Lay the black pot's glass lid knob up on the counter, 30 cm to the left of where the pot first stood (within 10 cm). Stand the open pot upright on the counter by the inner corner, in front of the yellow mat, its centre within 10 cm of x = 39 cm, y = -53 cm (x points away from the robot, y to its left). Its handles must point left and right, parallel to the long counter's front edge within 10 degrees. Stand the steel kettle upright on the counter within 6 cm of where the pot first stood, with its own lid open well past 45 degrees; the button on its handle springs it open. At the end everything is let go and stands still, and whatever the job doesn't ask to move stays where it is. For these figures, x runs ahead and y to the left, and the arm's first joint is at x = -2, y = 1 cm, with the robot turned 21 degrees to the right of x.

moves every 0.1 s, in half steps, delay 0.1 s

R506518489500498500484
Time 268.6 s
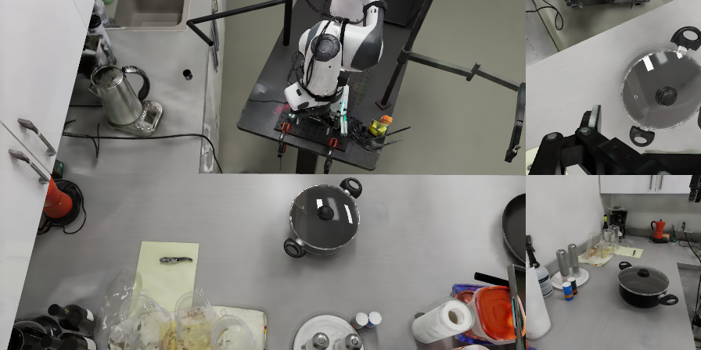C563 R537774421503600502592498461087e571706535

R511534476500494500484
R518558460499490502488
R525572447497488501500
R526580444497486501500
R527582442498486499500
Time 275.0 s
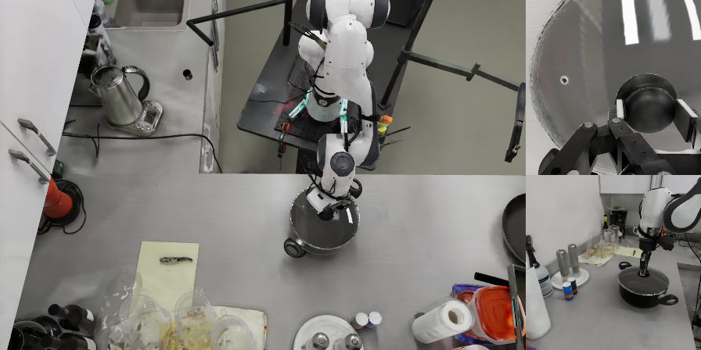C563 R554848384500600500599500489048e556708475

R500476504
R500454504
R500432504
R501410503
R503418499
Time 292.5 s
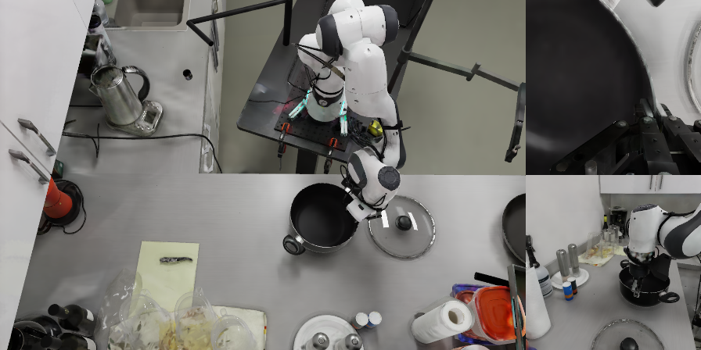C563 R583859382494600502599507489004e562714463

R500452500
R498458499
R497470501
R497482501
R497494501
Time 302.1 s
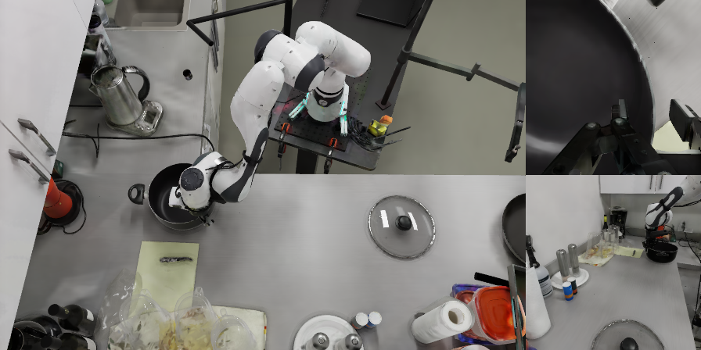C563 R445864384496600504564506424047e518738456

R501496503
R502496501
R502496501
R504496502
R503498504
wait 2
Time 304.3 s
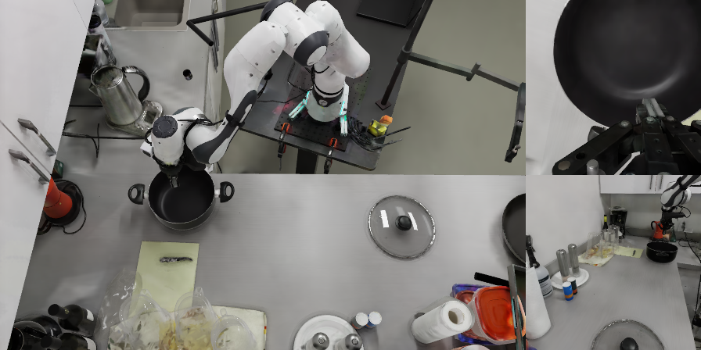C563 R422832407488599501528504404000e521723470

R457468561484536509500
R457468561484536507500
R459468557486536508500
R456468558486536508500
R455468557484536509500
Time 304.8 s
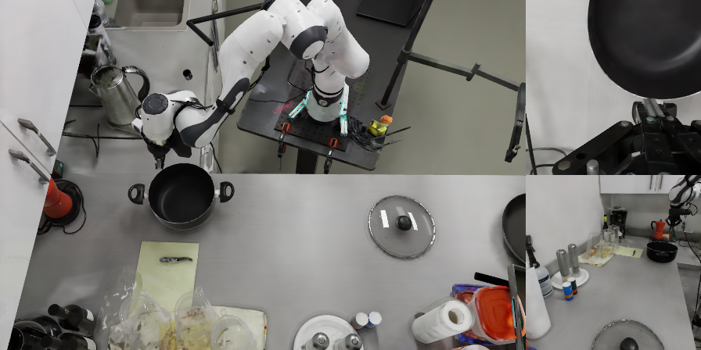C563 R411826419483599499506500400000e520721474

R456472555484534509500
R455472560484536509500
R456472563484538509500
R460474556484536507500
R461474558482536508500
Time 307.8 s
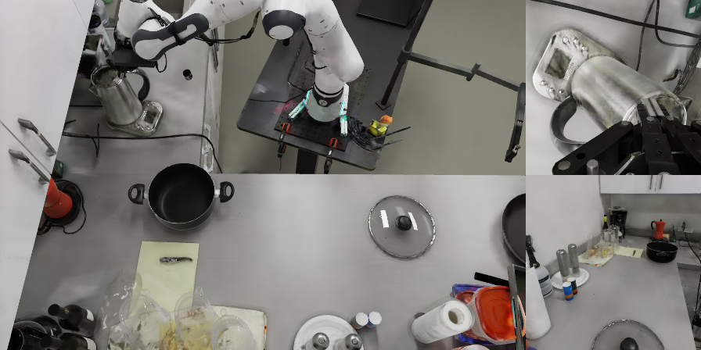C563 R371805497461591487413459474000e511719494

R487512582476546507500
R498518590474548506500
R519526590472548505500
R532530584472546505500
R533524560479536505500
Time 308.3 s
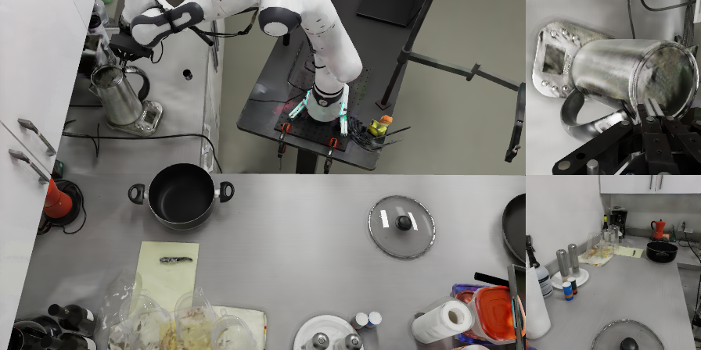C563 R370808514456588484410456507000e510720498

R538518546481532505500
R538510535483528506500
R540508531483526506500
R538508530484524505500
R535506528486522504500
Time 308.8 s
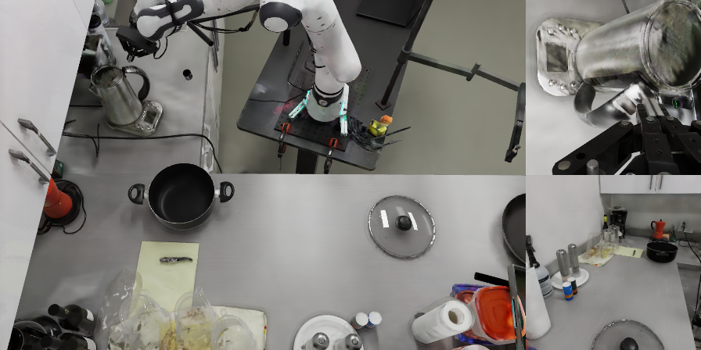C563 R375812522452586483413457525000e511718501

R526502519491516504500
R522502514493514505500
R521502512493514505500
R522504514493514505500
R523504517491514504500
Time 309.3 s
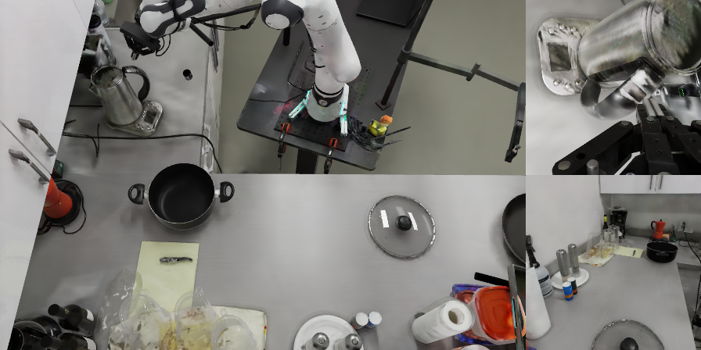C563 R377813525451585482415458531000e513717502

R524504518491514504500
R520500513494512503500
R518498510495510504500
R514498503498508504500
R512498502498508504500
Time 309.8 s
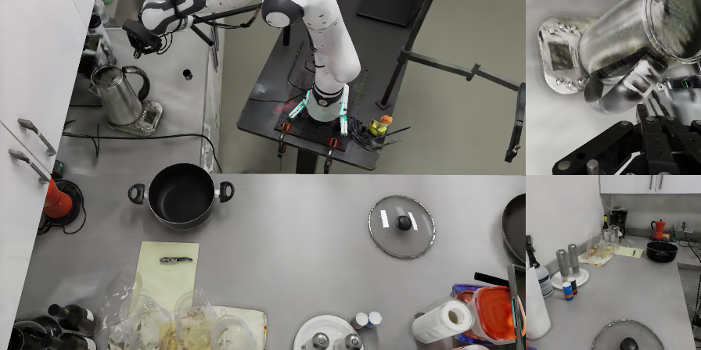C563 R378814527451585481416459535000e513717503

R512498502498508504500
R511498504498508504500
R511498501498506504500
R509498500
R506498501
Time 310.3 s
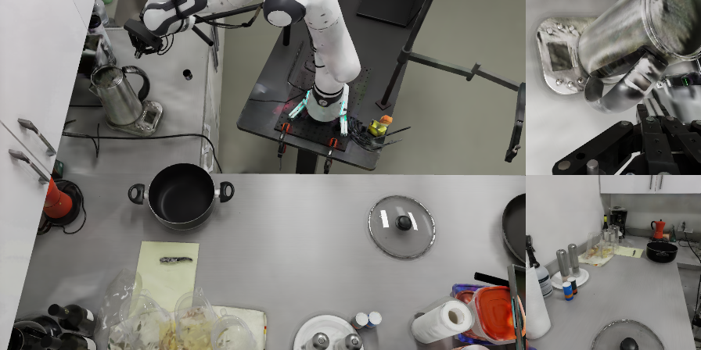C563 R379814527449584482417458538000e514716503

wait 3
R497502501
R496502500
R496502500
R497502501
R496502503
R496502503
R496502503
R483516493
R472528485
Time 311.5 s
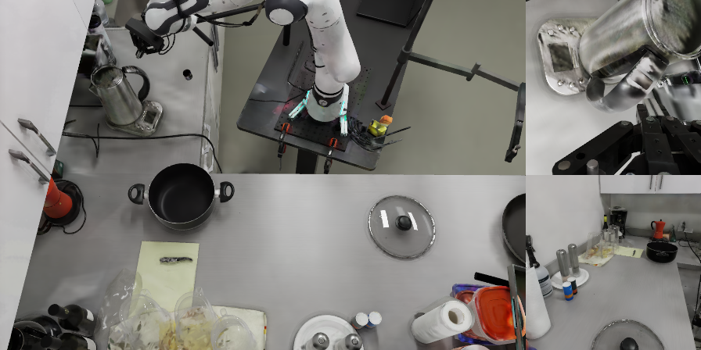C563 R380813527448584482418458539000e515716503

R469530485
R464534487
R464532491
R463530493
R465524497
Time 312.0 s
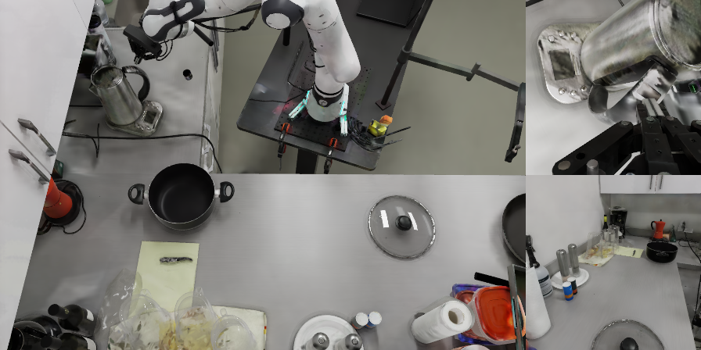C563 R378818523449584482418459539000e512718502

R469520499
R470518500
R473518499
R474518497
R476518498
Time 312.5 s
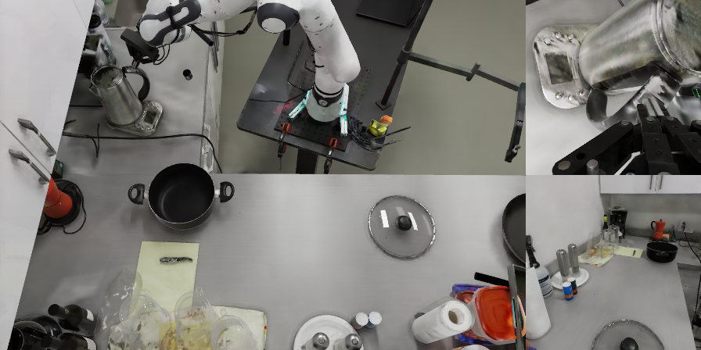C563 R375822522449584482418459540000e509720501

R478514499
R481508501
R482504504
R485502503
R485504503
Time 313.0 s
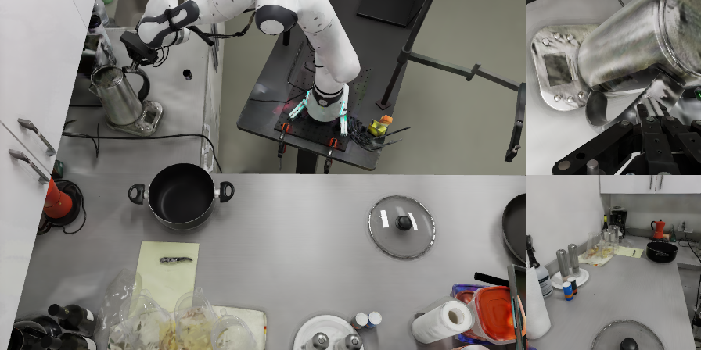C563 R374823522449584482418459540000e507722501

R486504501
R487504502
R490504501
R493504501
R496504498
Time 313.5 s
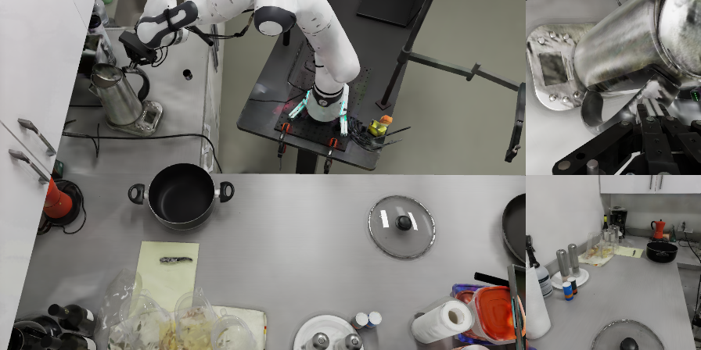C563 R372823522448584482418458538000e507722501

R499504497
R499504497
R499504497
R499504497
R499504497
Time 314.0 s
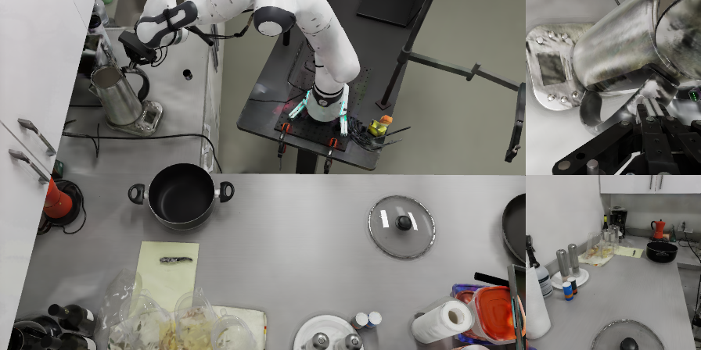C563 R372823522448584482418457538000e506722501

R501504498
R501504498
R501504498
R501504498
R510488503
R518472508
R529458481499510493500
R536446456500518488500
R543440439499522486500
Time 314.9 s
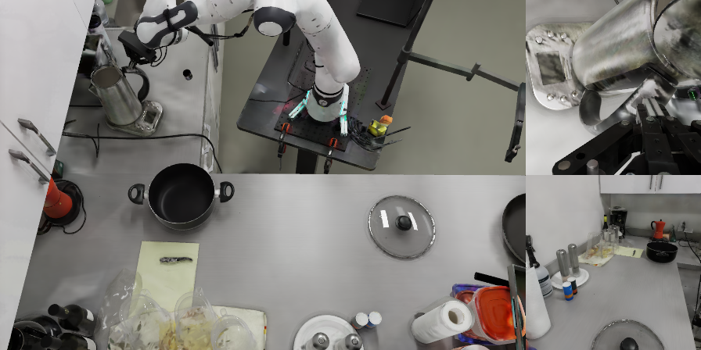C563 R372821521449585484419458540000e507722499

R548440421497526485500
R556446419496530482500
R558454432496532482500
R548464430495536479500
R534472430495540479500
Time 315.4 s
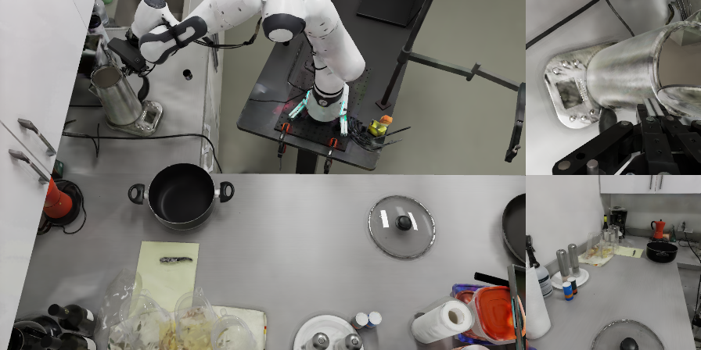C563 R373814506453588491422463551000e512720491

R526478448496534482500
R501484453500536484500
R479496459502538483500
R473500469506536485500
R456506469509538484500
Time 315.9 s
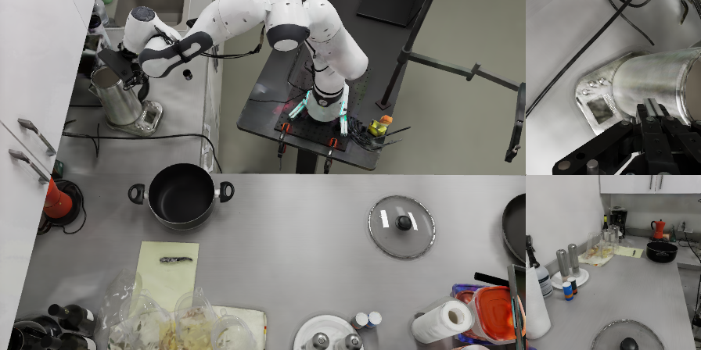C563 R374812491460592496430472566000e512722484

R448508474510540482500
R453502486509536484500
R456498517509532484540
R461492545506530485540
R467486564504528484540
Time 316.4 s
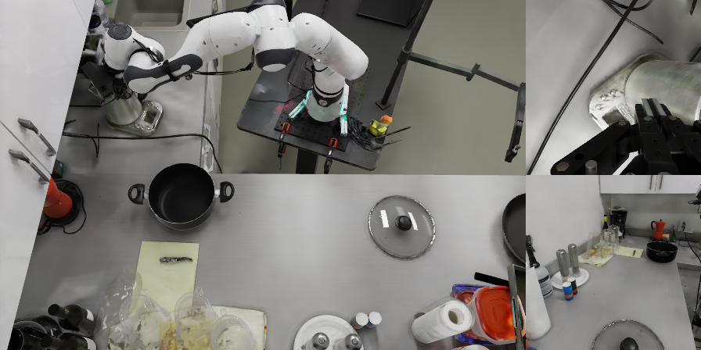C563 R367817482470595504439478576008e504733478

R471480564503526486532
R479476550501520489523
R484476537501518494514
R491476529498516495505
R494476527498514495500
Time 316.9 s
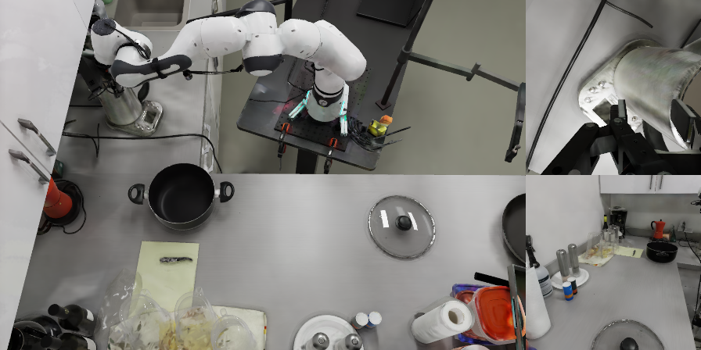C563 R362819490477597507445481581045e496742481

R495474529498514495500
R494474531498514495500
R495474529498514495500
R496474523497514496500
R499472518496512498500
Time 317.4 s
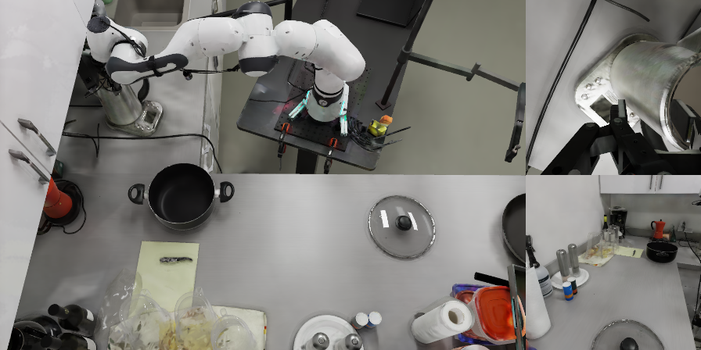C563 R361819493481598508447483583045e493745483

R501472514498510499500
R503472511498510499500
R505470512498510499500
R505470512498510499500
R506474515500508500500
